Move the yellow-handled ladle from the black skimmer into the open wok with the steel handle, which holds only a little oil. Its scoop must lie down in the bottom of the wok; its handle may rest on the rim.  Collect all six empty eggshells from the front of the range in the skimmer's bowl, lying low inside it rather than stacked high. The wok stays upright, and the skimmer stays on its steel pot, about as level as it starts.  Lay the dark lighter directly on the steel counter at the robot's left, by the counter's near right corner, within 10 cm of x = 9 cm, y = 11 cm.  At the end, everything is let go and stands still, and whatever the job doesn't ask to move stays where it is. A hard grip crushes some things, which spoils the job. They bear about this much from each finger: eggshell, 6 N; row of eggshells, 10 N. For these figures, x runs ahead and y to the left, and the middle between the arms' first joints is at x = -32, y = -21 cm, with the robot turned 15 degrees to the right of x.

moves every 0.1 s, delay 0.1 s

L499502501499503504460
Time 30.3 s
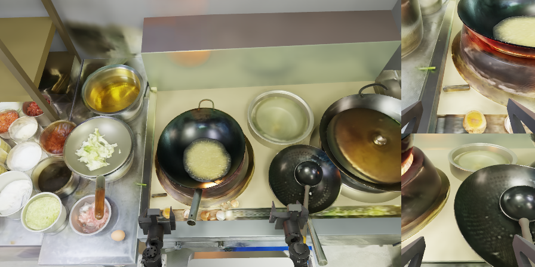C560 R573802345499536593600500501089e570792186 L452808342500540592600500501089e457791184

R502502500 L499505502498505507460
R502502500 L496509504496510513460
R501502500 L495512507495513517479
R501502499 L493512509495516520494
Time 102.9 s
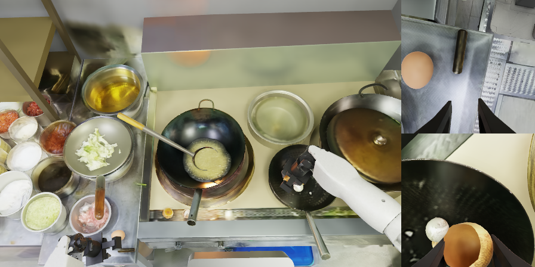C560 R586814374485599499425490565042e650736285 L405819302527596505518500402028e381757192

R549528521496518496500
R543535519496516496500
R532538515497512498500
R523538514498509499500
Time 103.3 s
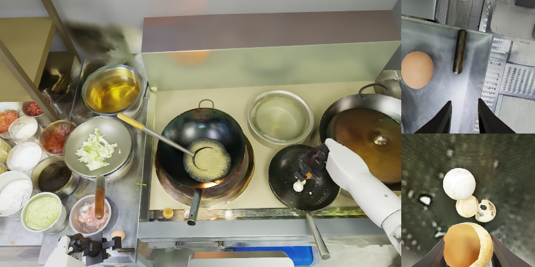C560 R609824383492600497443498582042e647739286 L405819302527596505518500402028e381757192

R512529508499505499500
R504522505
R501511504500501500518
R501505503500501500518
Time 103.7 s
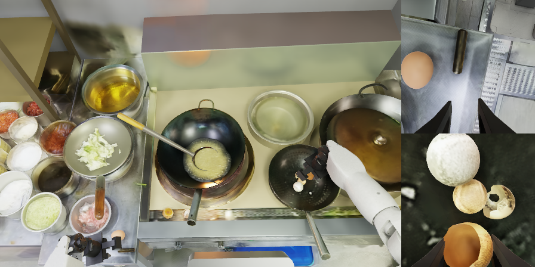C560 R614835386493600496448500585046e643744289 L405819302527596505518500402028e381757192

R498501502501500501510
R499500502
hold
hold
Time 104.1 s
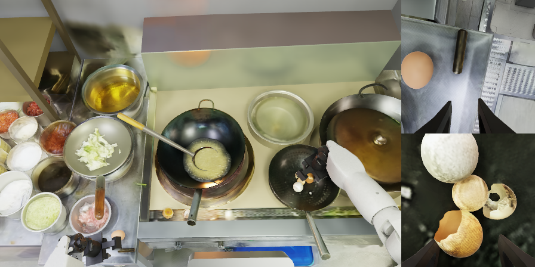C560 R614835386493600496448500586059e642744289 L405819302527596505518500402028e381757192

hold
R496489499500499500500
R492478497500499499500
R478465491500496499500
R468456489501494499500
R457454486501492500500
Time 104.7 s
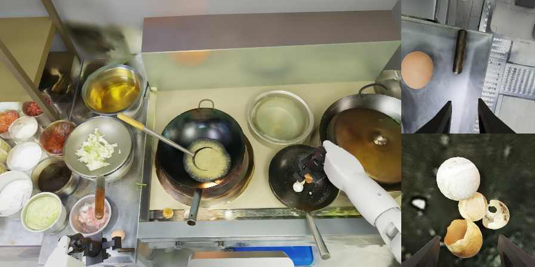C560 R608828382495600494445502583059e645742288 L405819302527596505518500402028e381757192

R452459484500492500500
R448465482499492501500
R446468481500492501500
R444469481500491501500e493503508
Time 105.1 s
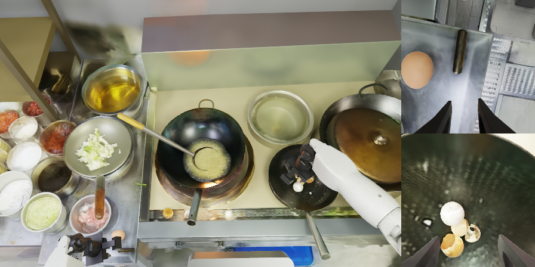C560 R589813375495600493436502577059e646738288 L405819302527596505518500402028e381757192

R443470482499491500500e489504512
R439472483500491501500
R437475481499491501500
R438475482499491501500
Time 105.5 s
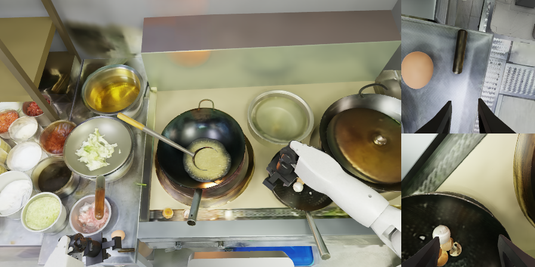C560 R567802367496600491428503569059e643739293 L405819302527596505518500402028e381757192

R438474485500491501500
R436475486500491501500e474493532
R435477487499491500500e470489536
R434476492500492500500
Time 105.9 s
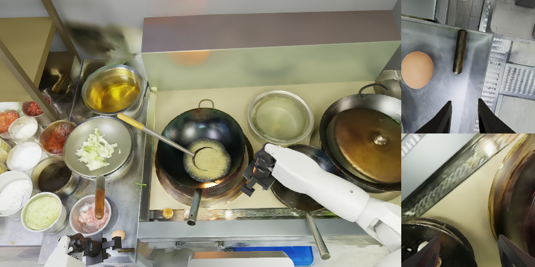C560 R545795360497599488421505561059e633740302 L405819302527596505518500402028e381757192

R431476495501492501500
R430483495499491500500
R432489495498491499500e449483539
R430493497499492499500e446478539
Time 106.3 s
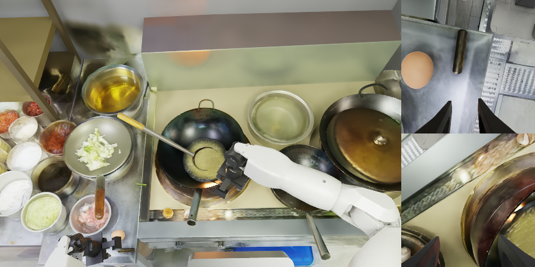C560 R520788357498599487415505552059e617738315 L405819302527596505518500402028e381757192

R426489501500492499500e439477538
R421490504501491500500e432481534
R418496501500490500500e426483530
R418508497499489499500e422489524
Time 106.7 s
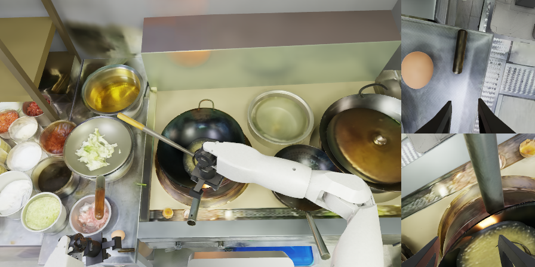C560 R497787357501599485411507544059e598733326 L405819302527596505518500402028e381757192

R417515495499488499500e418494518
R422530491499488500500e422504510
R426543487499487501500e426514502
R438558483499487502500e437525493
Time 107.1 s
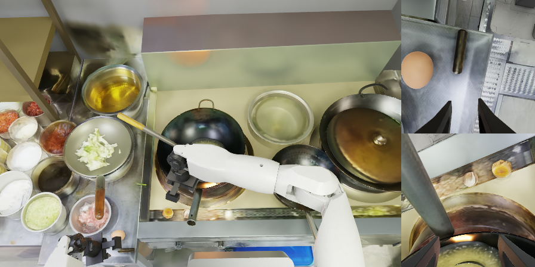C560 R476794356503599485406508534059e577733330 L405819302527596505518500402028e381757192

R449567481499487502500e447535486
R467572480498488502500e461541480
R480566483497490503500
R491548492498494502500
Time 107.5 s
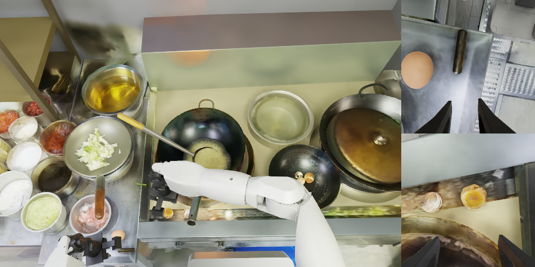C560 R458819350502599484401505517059e559744326 L405819302527596505518500402028e381757192

R496532500499496501500e488525484
R495512501e493517489
R496504496
R499502494
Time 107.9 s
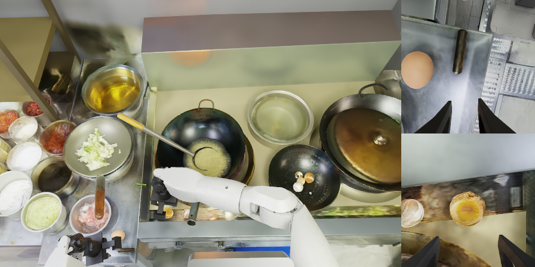C560 R457830351501599483401503512059e555752321 L405819302527596505518500402028e381757192

R498499498
R498498499
R498498499
R499498499
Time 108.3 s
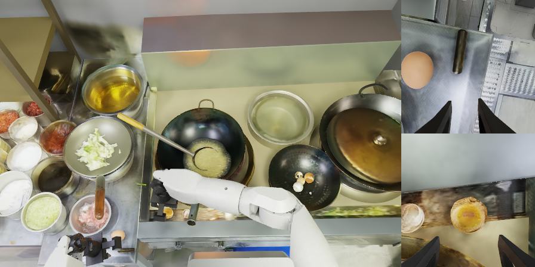C560 R457831349501599483401503512059e555752320 L405819302527596505518500402028e381757192

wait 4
R500506496499500499500
R500512492498500498500
R499519491
R500525492e493520485
R501526494e494522483
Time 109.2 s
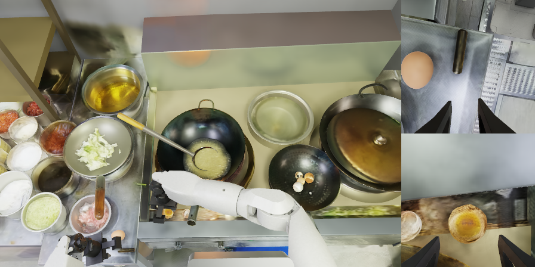C560 R456834348503598482401505511059e553754319 L405819302527596505518500402028e381757192

R501526492
R501517494499500499495
R499507498500500500495
R498502501501500500495
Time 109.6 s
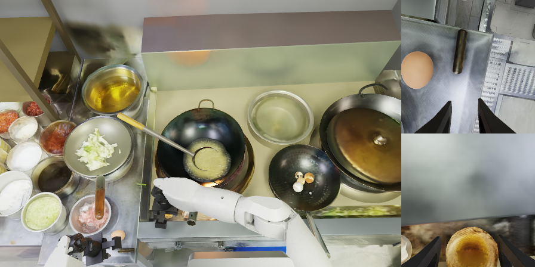C560 R457843345504598480401506511056e551760314 L405819302527596505518500402028e381757192

R499502502501500500495e499507494
R500502501500500500495e499508493
R500503498
R502505496500500500495
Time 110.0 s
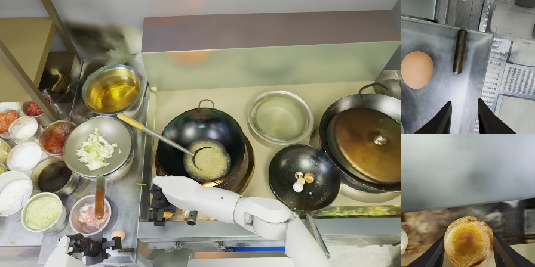C560 R456841347503598482401505512049e551761313 L405819302527596505518500402028e381757192

R501503498500500500495
R501502500
hold
hold
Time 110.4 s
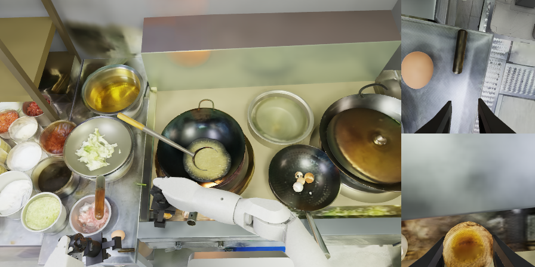C560 R456842346503598481401505512046e551762313 L405819302527596505518500402028e381757192

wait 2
R501497500
R500493501
R499482502
R499473504
R499479505
R500489507
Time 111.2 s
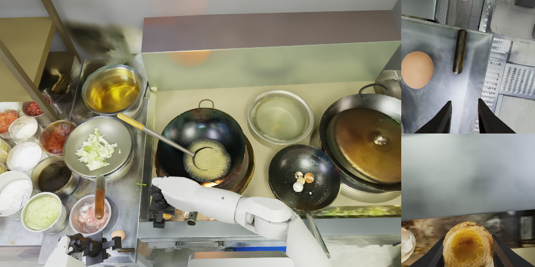C560 R456837345503598481401506511046e552761314 L405819302527596505518500402028e381757192

R502497503
R502500500
hold
hold
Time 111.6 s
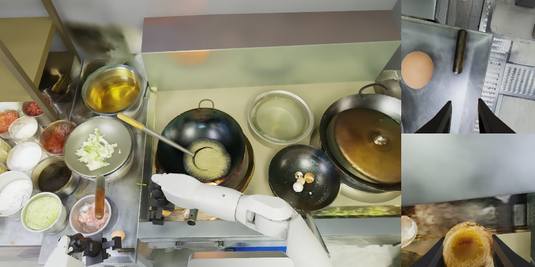C560 R456835347503598481401505511046e552759315 L405819302527596505518500402028e381757192

hold
R502489500
R503478500501501499500
R505464501502502499500
R506453505503503500500
R510444508503503500500e522468523
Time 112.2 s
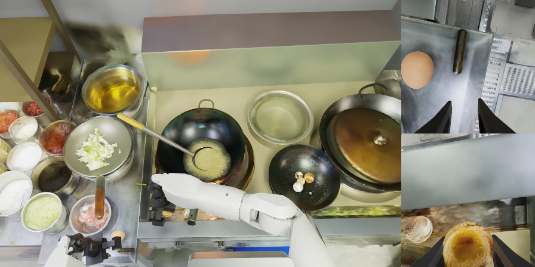C560 R458826344505598482401507513046e556757317 L405819302527596505518500402028e381757192

R514442509503503499500e523461526
R522438514503503499500
R525437516502503500500
R535447515502503500500e540459519
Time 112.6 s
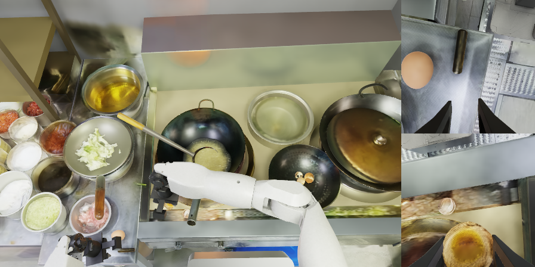C560 R463803347504598483402507518046e565745325 L405819302527596505518500402028e381757192

R543455513502503500500e547455517
R556465511502504501500e559461509
R563472513503505502500
R569486510503505502500e570476493
